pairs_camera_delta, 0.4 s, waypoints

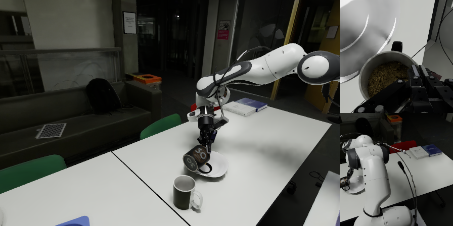R 170 172 861, -2 87 -49, 46 -42 -78, 6. Camera 629, 3 -92 -39

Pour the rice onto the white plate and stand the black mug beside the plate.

position x=+4 y=+3 z=+10 rotation rx=-10.8 ry=-7.2 rz=+10.8 grip=-6
